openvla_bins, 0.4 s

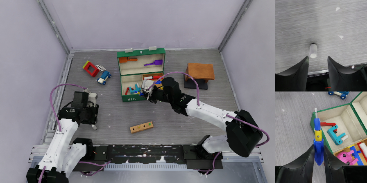R 28 16 887, -84 -14 52, 30 -92 24, 16. L -241 155 901, 11 11 99, 99 8 -12, 33. Camera 955, -2 -50 -87

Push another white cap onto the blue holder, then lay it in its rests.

128 128 128 128 128 128 0 128 128 128 128 128 128 97
